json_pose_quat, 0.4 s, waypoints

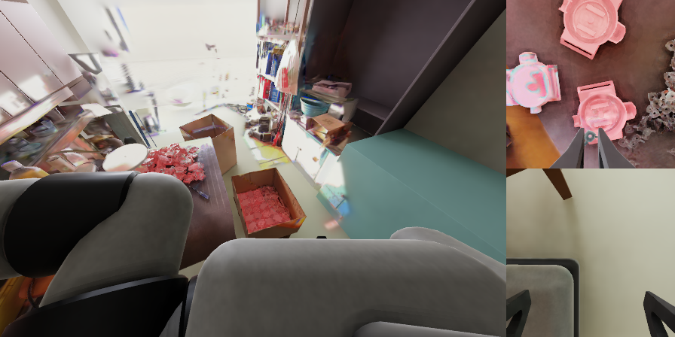R 240 -274 -282, 38 1 -93, 0 -100 -1, 89. L 318 619 46, 29 -3 -96, -13 -99 -1, 11. Base. Camera 65 62 563, 69 0 -72, 1 -100 1
{"right": {"position": [0.240, -0.274, -0.282], "rotation": [0.005, -0.981, 0.003, -0.192], "gripper": 0.089}, "left": {"position": [0.318, 0.619, 0.046], "rotation": [0.004, 0.987, -0.066, 0.148], "gripper": 0.011}, "base": [0.000, 0.000, 0.000]}

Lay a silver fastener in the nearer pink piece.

{"right": {"position": [0.240, -0.274, -0.283], "rotation": [0.008, -0.981, 0.003, -0.192]}, "left": {"position": [0.319, 0.618, 0.034], "gripper": 0.000}}
